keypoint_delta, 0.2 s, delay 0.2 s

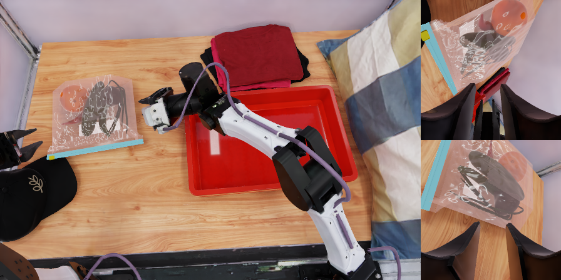R -174 740 418, -96 29 -4, -23 -68 69, 30. L -439 715 321, 8 70 71, -23 -68 70, 29. Camera 866, 0 92 40, 100 0 0

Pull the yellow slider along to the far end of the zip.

R500500501500497503502503497 L501504498502498502505503495
